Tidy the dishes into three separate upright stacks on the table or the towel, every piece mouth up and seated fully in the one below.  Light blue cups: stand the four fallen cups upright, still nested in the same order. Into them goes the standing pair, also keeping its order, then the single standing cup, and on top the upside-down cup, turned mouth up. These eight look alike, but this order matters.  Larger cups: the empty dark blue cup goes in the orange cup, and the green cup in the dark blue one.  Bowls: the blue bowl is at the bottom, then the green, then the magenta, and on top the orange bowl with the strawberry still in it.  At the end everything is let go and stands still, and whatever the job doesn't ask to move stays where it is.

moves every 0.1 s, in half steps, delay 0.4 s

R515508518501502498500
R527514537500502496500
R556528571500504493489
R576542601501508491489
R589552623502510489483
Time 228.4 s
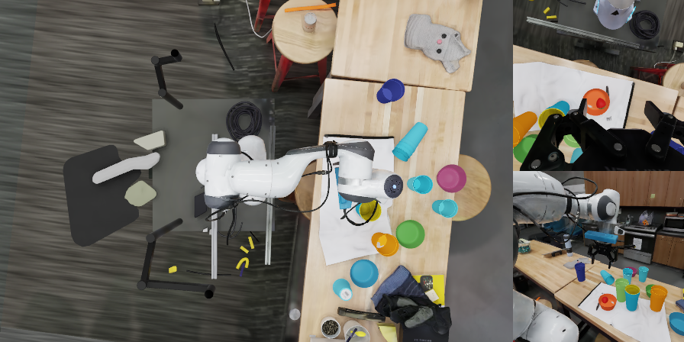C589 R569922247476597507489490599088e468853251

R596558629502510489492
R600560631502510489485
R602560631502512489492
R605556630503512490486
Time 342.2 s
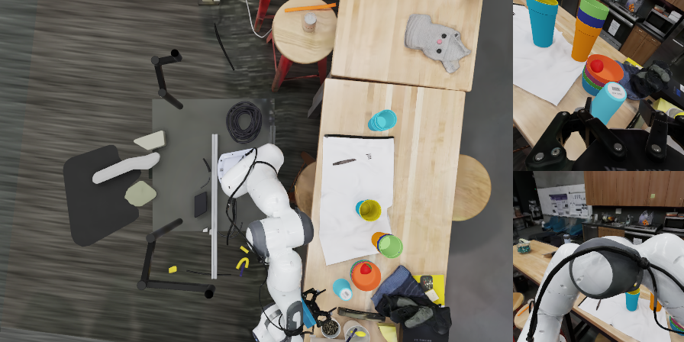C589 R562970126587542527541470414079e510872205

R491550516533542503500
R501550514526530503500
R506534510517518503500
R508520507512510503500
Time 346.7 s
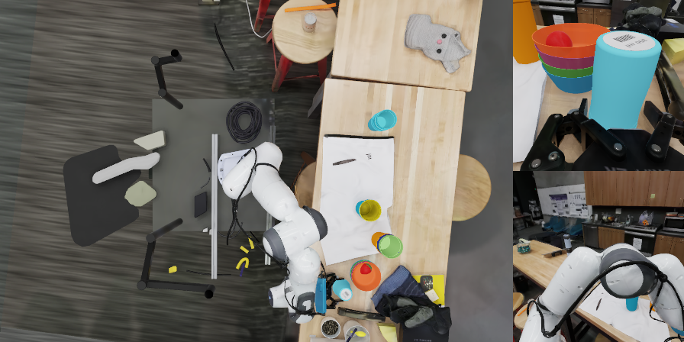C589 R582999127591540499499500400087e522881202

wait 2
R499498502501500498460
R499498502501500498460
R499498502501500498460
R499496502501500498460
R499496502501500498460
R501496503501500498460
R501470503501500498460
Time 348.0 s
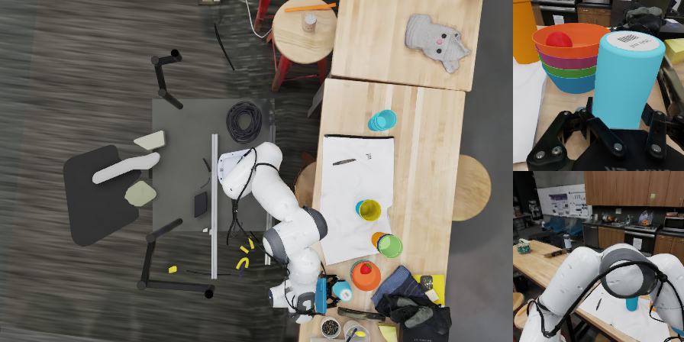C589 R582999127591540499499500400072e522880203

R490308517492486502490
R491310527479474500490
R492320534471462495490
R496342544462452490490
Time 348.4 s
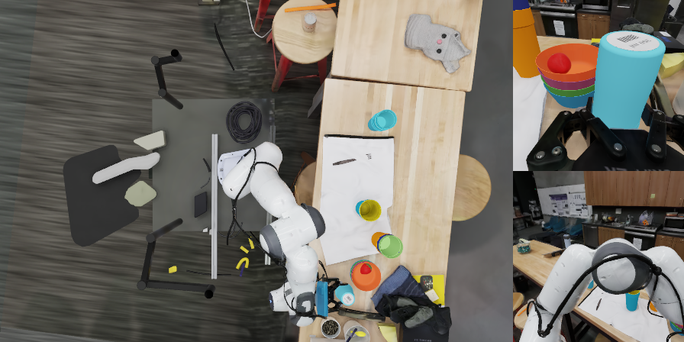C589 R583985125593537499500498400072e518874208

R498364543458446485490
R500384544454444483490
R500396544454444480490
R502402549453442478490
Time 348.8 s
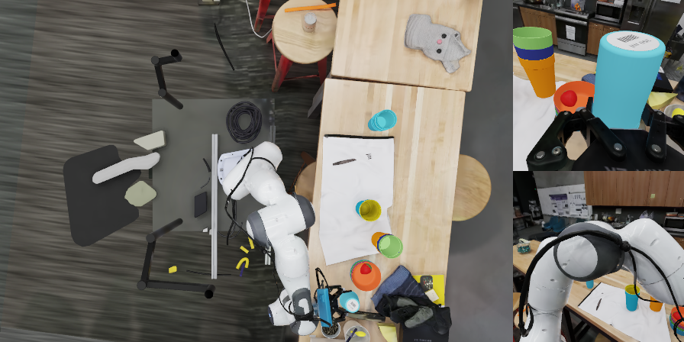C589 R583953128594533511518481403072e509864217

R502404557452442475490
R504408565453444473490
R506412573454444471490
R508420586454446467490
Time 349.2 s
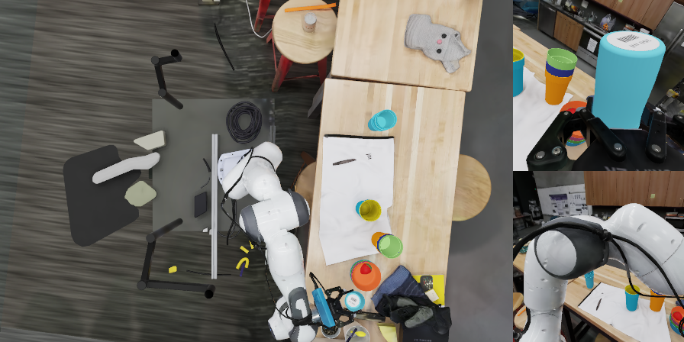C589 R584938134593526527536459416072e505862219

R509428593455446465490
R510438603457446462490
R510446607460446461490
R511456613462448457490
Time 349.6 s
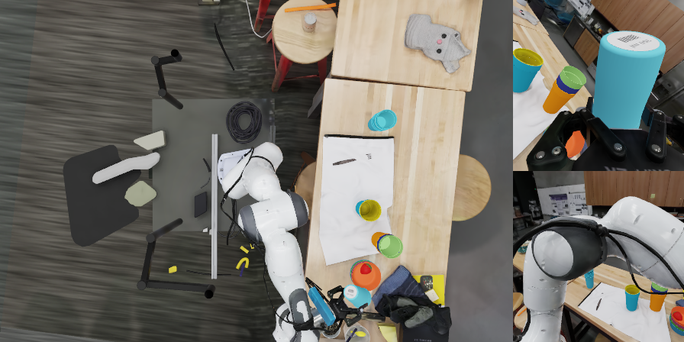C589 R586923144587519547546435440072e505861219

R513464618463450456490
R512474623467450453490
R514480628468452452490
R515488631472452449490
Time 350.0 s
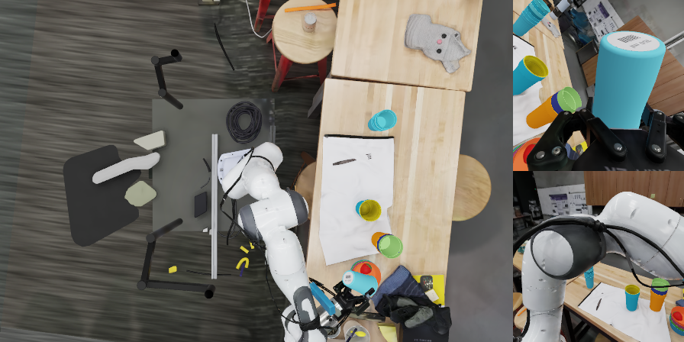C589 R589913160575511565541415467072e505861220

R514494633474454446490
R512500636477454443490
R511506638481456441490
R511510638486456441490
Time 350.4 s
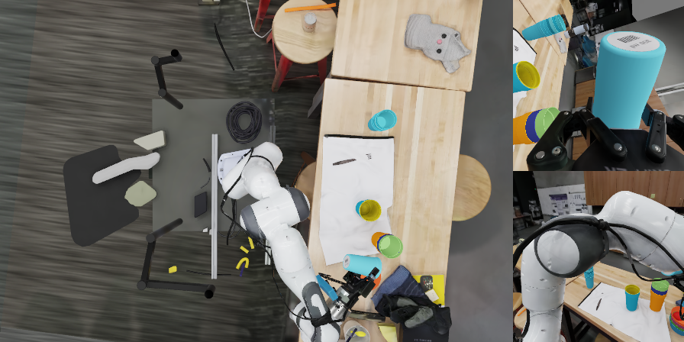C589 R592908178560503580521403488072e507861221

R511512638489456438490
R512514636494458439490
R512516636497458436490
R512520636502460437490
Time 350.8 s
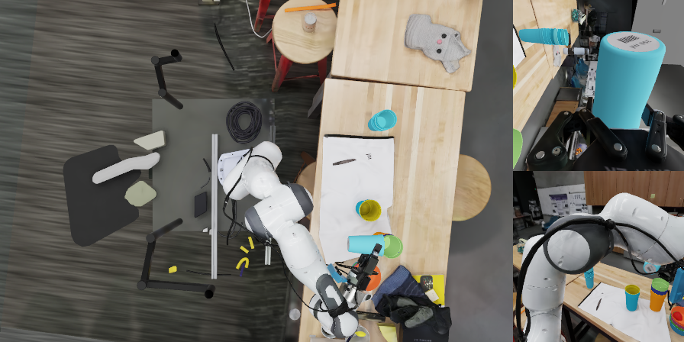C589 R595906198540495591490400499072e510861223

R513522634505460436490
R513524634509462436490
R513524634512462435490
R514526635519462435490
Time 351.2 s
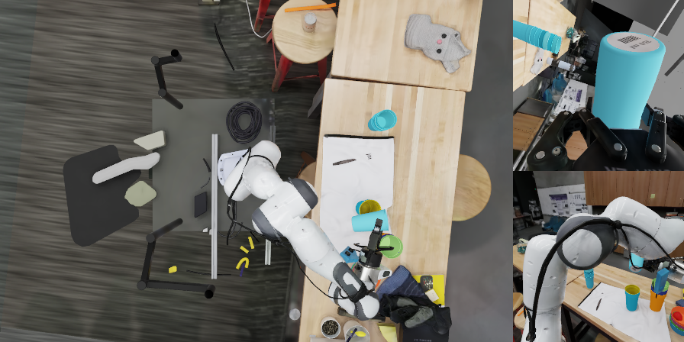C589 R599906219518487598458409495072e515862225

R515526634522462434490
R518528633527464437490
R521530632530464436490
R524532631536466438490
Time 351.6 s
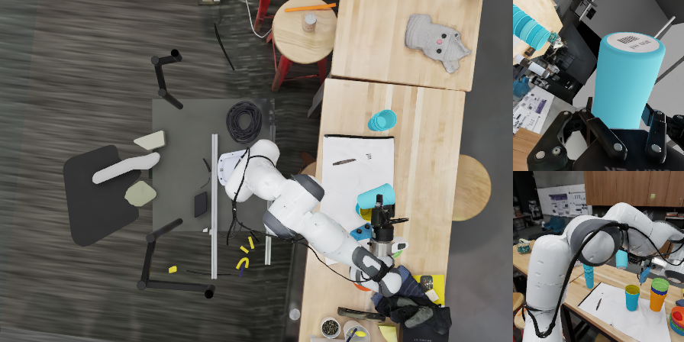C589 R601908241494478597433429480072e523865227

R525534632539466440490
R529538639543470446490
R532542645544472452490
R534544644537478464490
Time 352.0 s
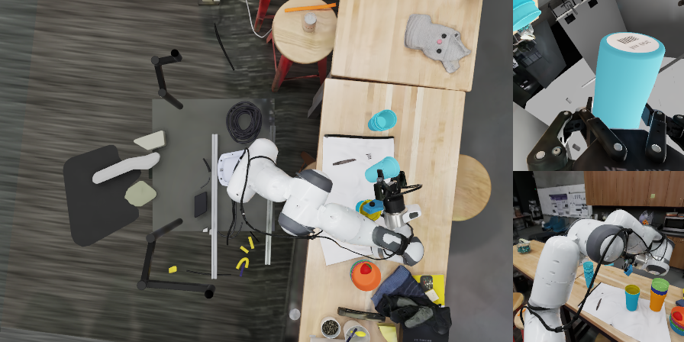C589 R604911264471469591419457459072e533871229

R538546642530484471490
R538542614518492480490
R538538591510498487490
R531526550504500493490
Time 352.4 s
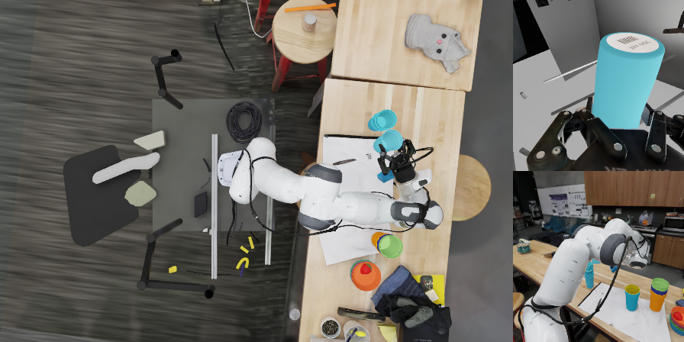C589 R607915288450461578419488442072e544880234

R525516521
R520512505
R517510503
R516510505
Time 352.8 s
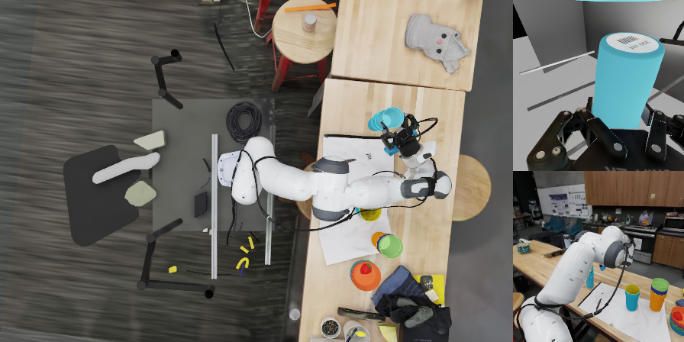C589 R609919304444458571422498437072e552887238

R513510505
R512512507
R508510507
R505508507
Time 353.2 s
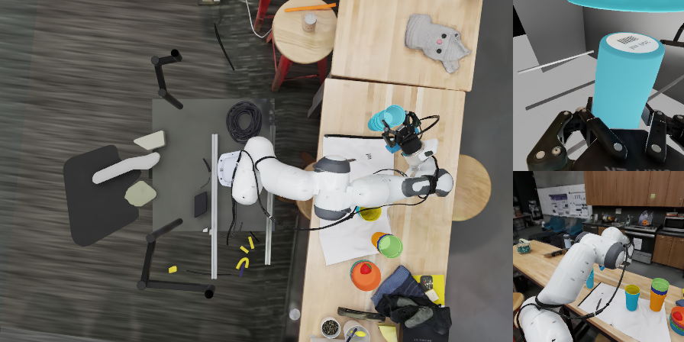C589 R610920304444458571422499438072e553889239

R501504505
hold
hold
hold
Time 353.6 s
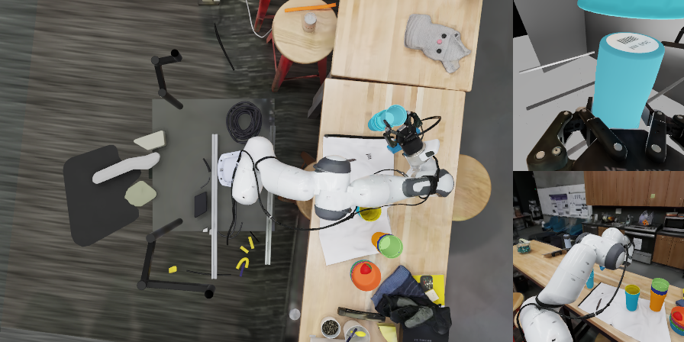C589 R612921305444459572421499438072e554890239

hold
hold
hold
hold
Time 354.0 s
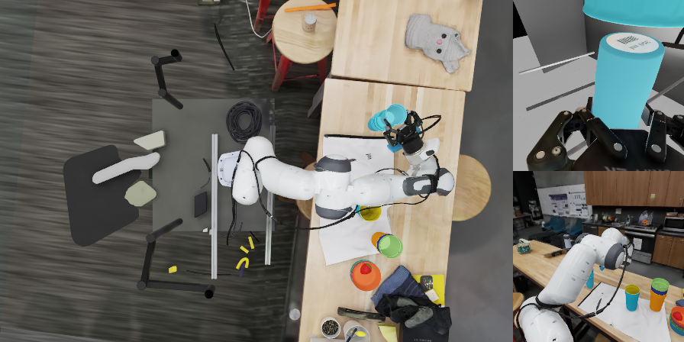C589 R612921305444459572421499438072e555891239

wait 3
R497520498
R497542498
R497572498
R496600500
R495608501
R495602501
R497586501
R498570499499496495490
R498554499499496495490
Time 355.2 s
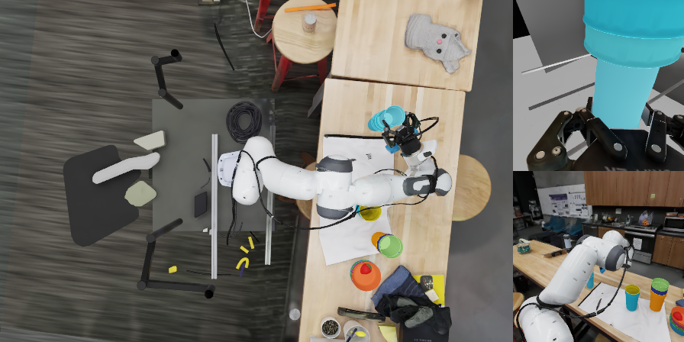C589 R612931305446458573420498440072e556894239

R498546499497496494490
R497534498497496494490
R497526498497496494490
R496520500497496494490
